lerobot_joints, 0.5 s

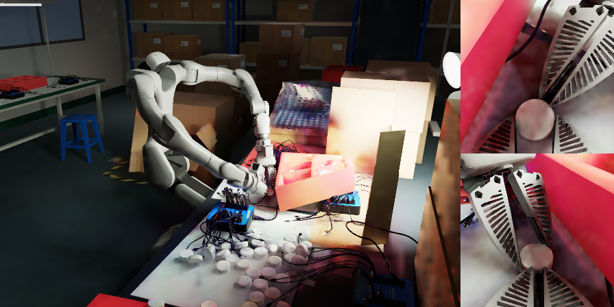R joints -15 -47 -111 -79 58 10 33, 524 6 18, 14 81 -57, 98 -17 0, 9. L joints 4 49 104 -104 -76 44 -3, 522 54 17, 23 -39 -89, -86 -50 0, 47. Camera 952 -1672 845, -32 88 -34, 94 34 0
{"right_j1.pos": -15.0, "right_j2.pos": -47.4, "right_j3.pos": -111.3, "right_j4.pos": -78.7, "right_j5.pos": 57.9, "right_j6.pos": 10.4, "right_j7.pos": 33.2, "right_grip.pos": 7, "left_j1.pos": 3.9, "left_j2.pos": 49.3, "left_j3.pos": 103.9, "left_j4.pos": -104.2, "left_j5.pos": -75.5, "left_j6.pos": 44.4, "left_j7.pos": -2.7, "left_grip.pos": 39}

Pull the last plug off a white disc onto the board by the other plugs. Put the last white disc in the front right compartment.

{"right_j1.pos": -14.2, "right_j2.pos": -49.9, "right_j3.pos": -111.6, "right_j4.pos": -80.0, "right_j5.pos": 57.4, "right_j6.pos": 10.9, "right_j7.pos": 34.3, "right_grip.pos": 0, "left_j1.pos": 2.8, "left_j2.pos": 50.4, "left_j3.pos": 103.5, "left_j4.pos": -106.0, "left_j5.pos": -76.5, "left_j6.pos": 45.8, "left_j7.pos": -2.2, "left_grip.pos": 2}
